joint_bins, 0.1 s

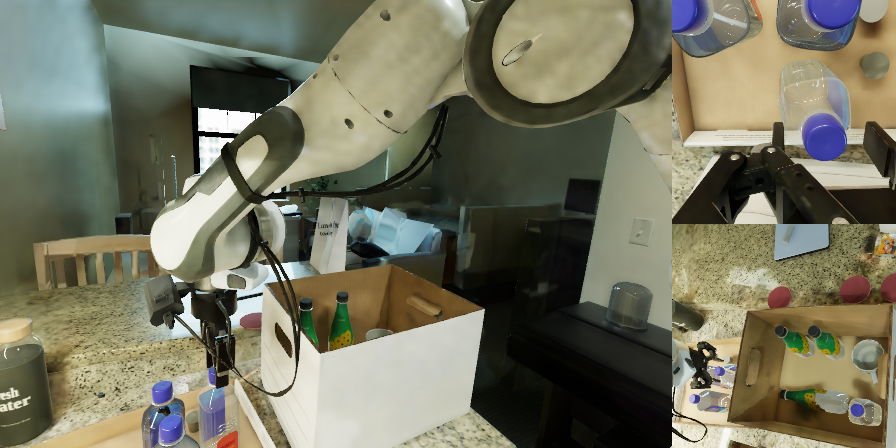R joints 55 37 -21 -97 18 132 112, 538 401 174, -1 1 -100, 100 9 -1, 61. Camera -7 479 549, 86 -48 -19, -48 -87 4

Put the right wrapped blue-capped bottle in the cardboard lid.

130 122 125 125 127 125 128 174
